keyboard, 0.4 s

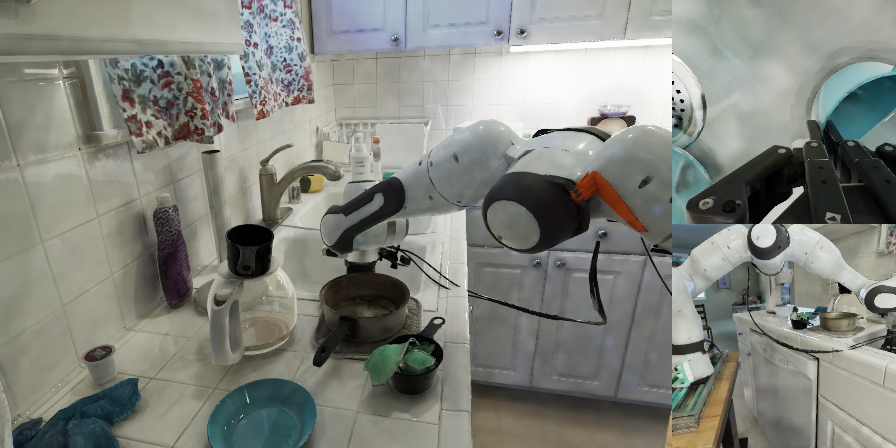R 29 598 906, -5 99 -9, 49 -5 -87, 3. Camera 464, -2 35 94, 100 5 0

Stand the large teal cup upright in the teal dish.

> d2 r31 w3 x3
